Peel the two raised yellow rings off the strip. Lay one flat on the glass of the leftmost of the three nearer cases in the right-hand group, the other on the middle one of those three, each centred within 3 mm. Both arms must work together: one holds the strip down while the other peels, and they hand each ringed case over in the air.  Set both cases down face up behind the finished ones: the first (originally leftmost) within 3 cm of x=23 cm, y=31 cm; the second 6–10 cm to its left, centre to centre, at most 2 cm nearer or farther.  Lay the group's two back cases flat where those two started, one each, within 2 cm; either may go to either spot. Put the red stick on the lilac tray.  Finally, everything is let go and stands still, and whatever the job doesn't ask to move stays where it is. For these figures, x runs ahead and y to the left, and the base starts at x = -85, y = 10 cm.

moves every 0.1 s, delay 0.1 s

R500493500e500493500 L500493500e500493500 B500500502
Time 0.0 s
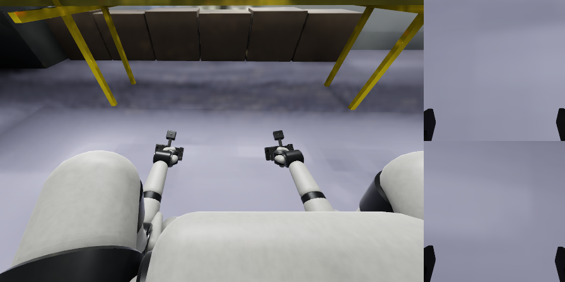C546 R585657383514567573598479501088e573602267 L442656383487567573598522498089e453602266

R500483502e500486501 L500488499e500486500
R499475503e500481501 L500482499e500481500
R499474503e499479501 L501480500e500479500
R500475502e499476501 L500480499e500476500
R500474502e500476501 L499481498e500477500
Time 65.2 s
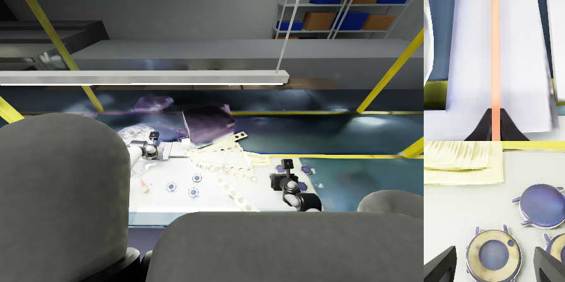C546 R581659347500562579600500500056e576604228 L428662383501584555600501497006e440571287

L503500508
L502502508
L503501508
L504500508
L504500507
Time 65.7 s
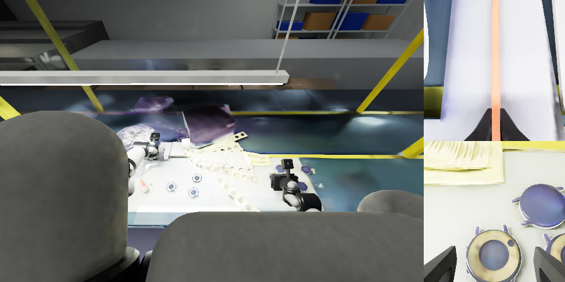C546 R581659347500561579600500500056e576604228 L428664384501583555600501497006e444571291

L503499506
L504497505
L503496504
L502496504
L502497504
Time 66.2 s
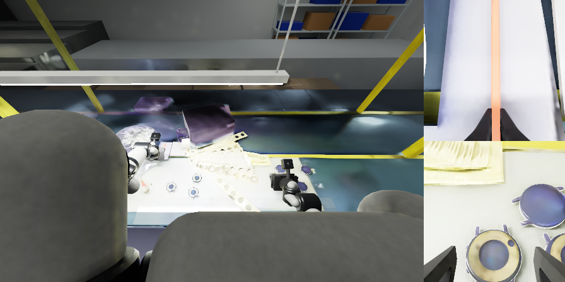C546 R581659347500562579600500500056e576604228 L428665385501583556600501497006e446571292

L502496504
L502497503
L500497503
L501497503
L500497502
hold
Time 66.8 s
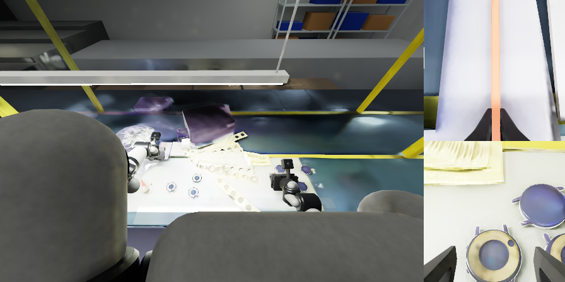C546 R581659347500562579600500500056e576604228 L428664386502582557600500497006e446571292

hold
hold
L500500500500500500514
L500500500500500500512
L500500500500500500508
hold
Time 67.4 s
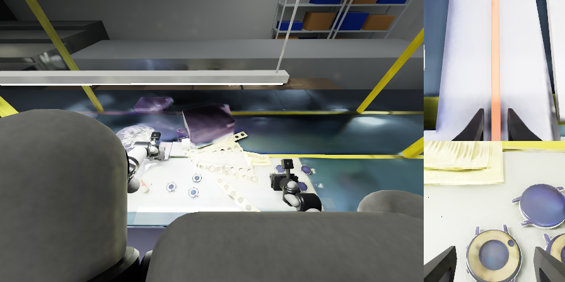C546 R581659347500562579600500500056e576604228 L428664386502582557600500497017e446571292

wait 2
R500506498 L500496500
R499512495 L499492499
R499514496 L498485500
R498512497 L494483497
R498506501 L494482494
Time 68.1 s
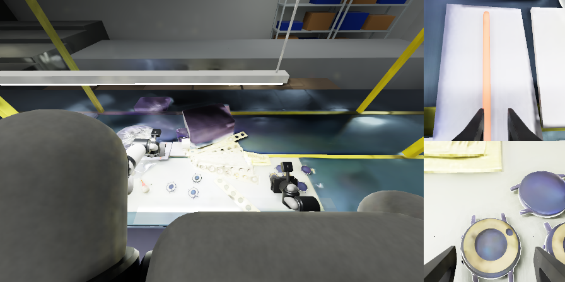C546 R581663346500562578600499500056e575604228 L430659388503581559600499496017e443570290

R499502502 L495484494
R498500502 L495487493
R498499502 L496491493
R499500502 L498493494
R499500502 L498496494
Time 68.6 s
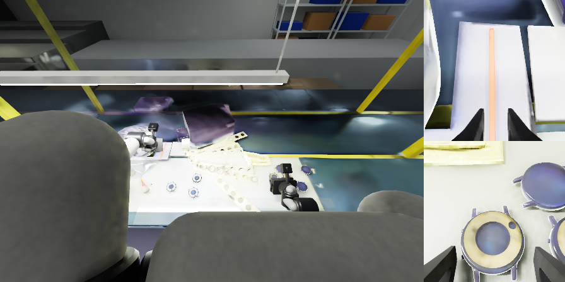C546 R581665345500562578600500500056e575605228 L429650388503581559600499496017e436567287

L499496494
R499499502 L499496494
L499496495
R500501501 L498500495
R501502501 L499502495
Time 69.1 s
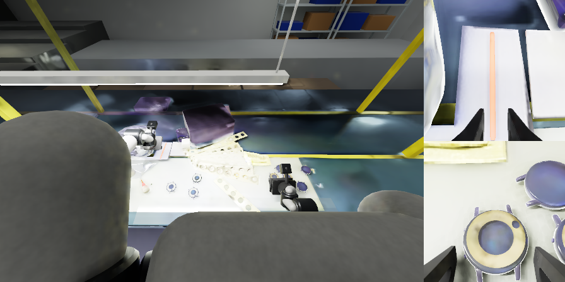C546 R581665346500562578600500500056e575605228 L429647388503581559600499497017e434566286

R500502500 L500503495
L500503495
L499503495
L500503495
L500503496
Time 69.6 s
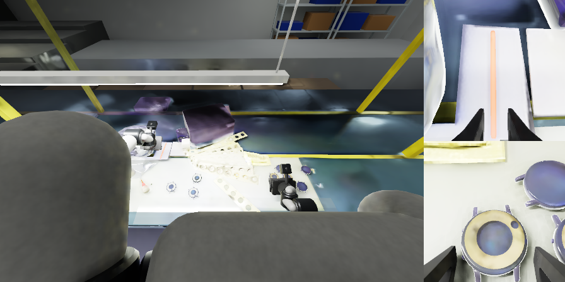C546 R581666346500562579600500500056e575605228 L429647387502581558600499497017e434566285

L500502498
hold
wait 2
R500500500499500500495
R500500500499500500495
R501500500500500500492
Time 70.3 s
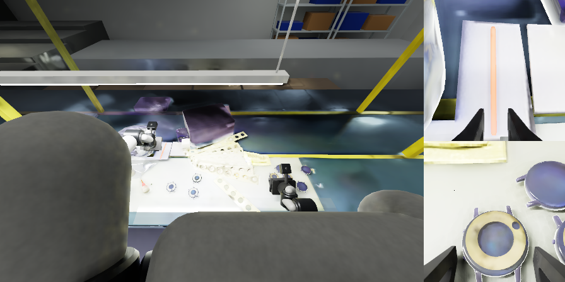C546 R581666346500562579600500500054e575605228 L429647386502582558600500497017e434566285

R501500499500500500492
R501500499500500500492
R501500499499500500492
R501500499500500500495
R501499500500500500495
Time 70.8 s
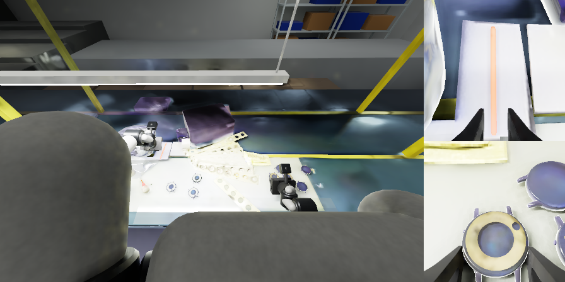C546 R581666346500562579600500501046e575605228 L429647386502582558600500497017e433566285

R500495500500500500506 L512499491501507499540
R500491500 L525499482502514498540
R500491500 L523500483502512497530
R501480499 L518501483502511498510
R500470497499499500500 L523498483503514497500
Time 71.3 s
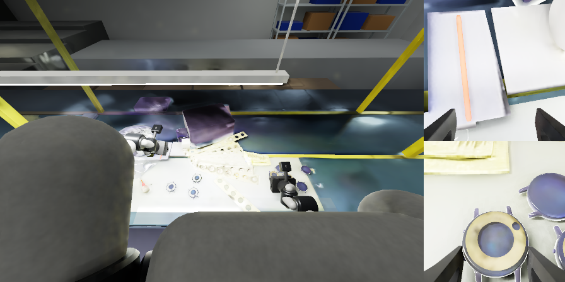C546 R580663347499562579600500501046e575604228 L436648380512581557598498482059e428565280

R500469499 L525498485503513497500
R495483496500493500500 L524499483503513497500
R488495491499487500500 L528498480504515497500
R490500491499488500500 L523498484503512498500
R488498493500488500500 L522499483503512498500
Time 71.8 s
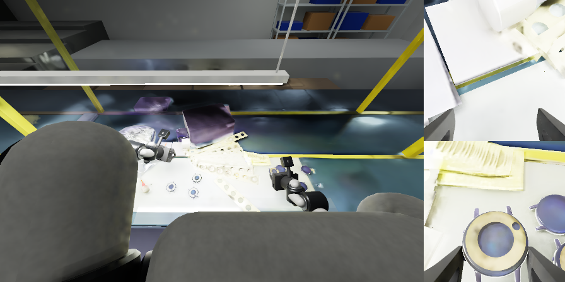C546 R577654345490563577599500513046e580602225 L449647372529578556592495460060e423563273

R485496494501485500500 L527497482504515497500
R488497494501488499500 L525498484503513497500
R488498493500488499500 L524499483502513498500
R483497492500485500500 L528497481503515497500
R487497494500487500500 L526497484503513497500
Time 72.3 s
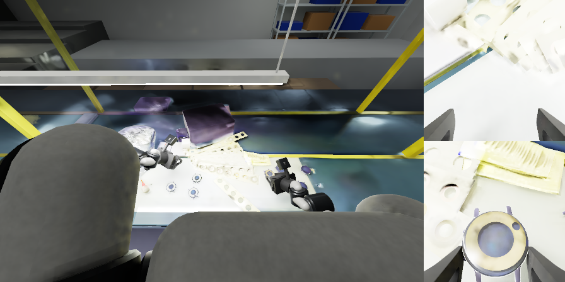C546 R570653342473562573594501534046e588599223 L460647363543575551580494441060e420561270

R487498494501487500500 L524499482503513497500
R484498494501485500500 L528498480504515497500
R487499494500488499500e519488506 L526497483503513497500
R486499493500487499500e519488507 L526497482502513497500
R485496495501484500500 L529496480503515497500e499504493
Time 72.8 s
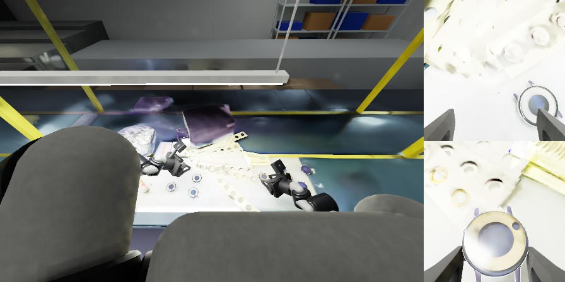C546 R563653338457563565584501555046e595594224 L472647355556571542565493424060e419560268

R487496497501487500500 L526497483503513496500e499505494
R488497496500488499500 L527498482503513496500
R484497494500485499500 L528498480504515497500
R488497496501487499500 L525497483503513497500
R488497497501487500500 L528496483503513496500
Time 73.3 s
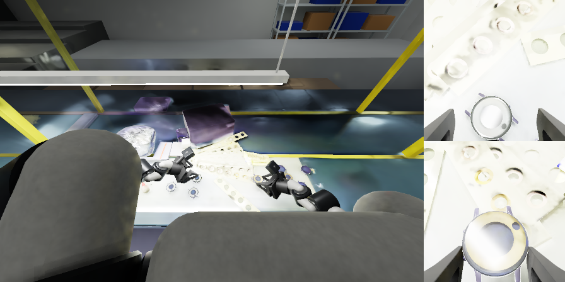C546 R556652335442562553568501573046e602590228 L483648345567567531546495411060e419562266

R484497494501485500500 L531495480503516496500
R487496496501488499500 L530496482502513496500
R489496497501487499500 L530495483503513496500
R486497495501484500500 L533495480504516495500
R489497496501488500500 L530495481503513495500
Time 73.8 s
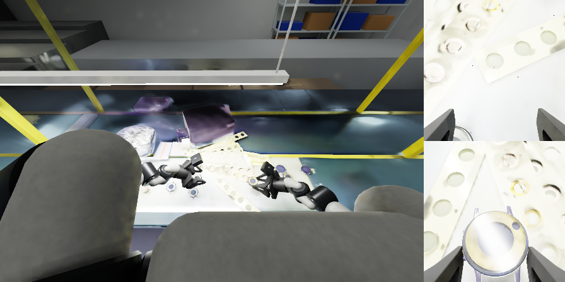C546 R549651332431562538550501587046e605587233 L494647337575564517525497403060e420564266

R488496497501487499500 L530496483502512496500
R483497494500483499500e505493518 L532496480503515496500
R488496497501488500500 L529495485503512496500
R490495499502488500500 L526496491502508497500
R486498494501484499500 L528499493502506498500
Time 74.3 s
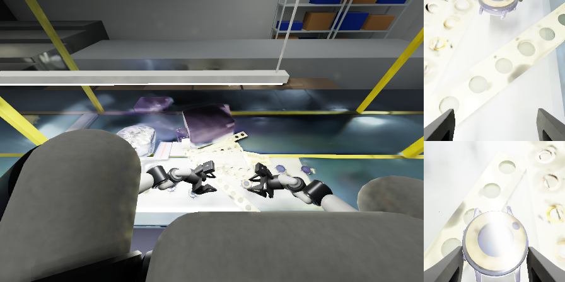C546 R542651329424562522529501596046e607586240 L507647329580560504505500400060e423568267

R488497496501488500500 L523499494501505498500
R488494500502490501500 L519499498
R488497497501489500500 L516502500
R486496497500489500500 L519502499
R491495501501493500500 L515500500
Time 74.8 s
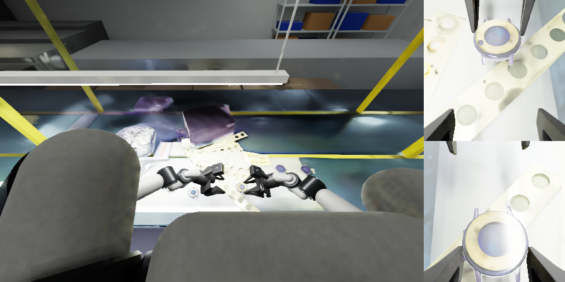C546 R536651326422562505508502600046e606585245 L517647327581558500500500400060e426571269

R492496502501496500500 L506500501
R491498500
R490498499
R491498501501499500500
R491498502
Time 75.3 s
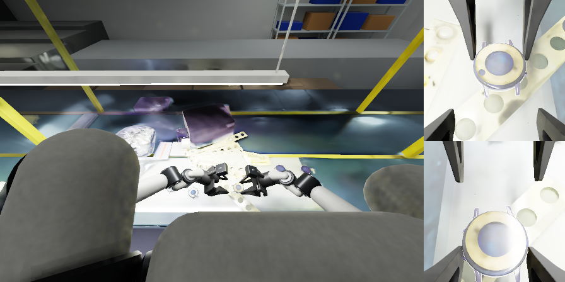C546 R532650325422562501502502600046e605586247 L519647327581558500499500400060e428573269

R490497502501498501500
R493498501
R496497501
R498499500
R498499500
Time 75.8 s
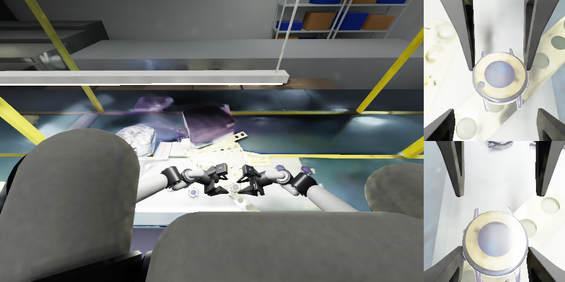C546 R529650326421562500501501600046e604587248 L519647327581558500499501400060e428573269

hold
R499498501
R499498501
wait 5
L506502499
L510503498
L511502497
L509502498
L507502498
L508502498
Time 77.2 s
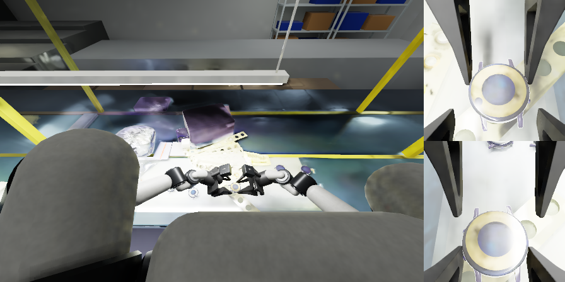C546 R529650326421562500500501600046e604587248 L523648327581558500499501400060e430574270

L506501498
L506501498
L506501499
L505500498
L503500499
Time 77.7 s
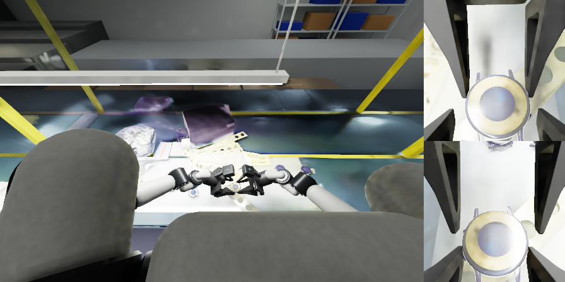C546 R529650326421562500500501600046e604587248 L526649326581558500499501400060e431576270

hold
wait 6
L500499500500500500495
L500499500500500500495
L500499500500500500492
L500499500500500500492
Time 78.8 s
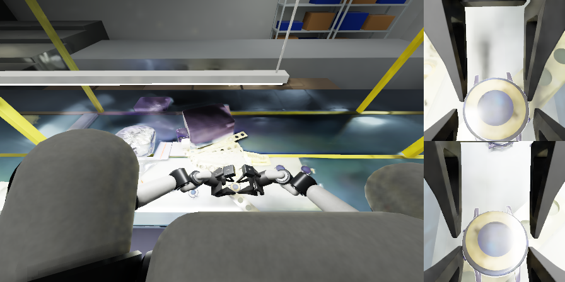C546 R529650326421562500500501600046e604587248 L526649326581558500499501400054e431576270

L500499500500500500492
L500499500500500500492
L500499500500500500492
L500499500500500500495
L500499500500500500506
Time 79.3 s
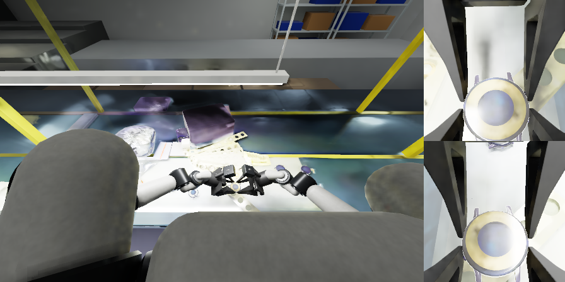C546 R529650326421562500500501600046e604587248 L526649326581558500499501400047e431576270

hold
hold
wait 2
R500500500500500500514
R500500500500500500511
R500500500500500500507
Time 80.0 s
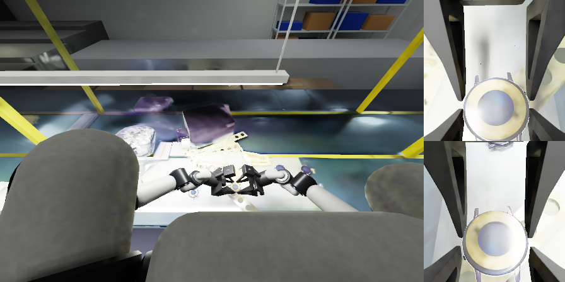C546 R529650326421562500500501600052e604587248 L526649326581559500500501400047e431576270

hold
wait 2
R509500500 L490499501500499500500
R518500500 L480499501
R530501503499505499507 L470502507500491500500
R538502506499510498507 L467502515500484500500
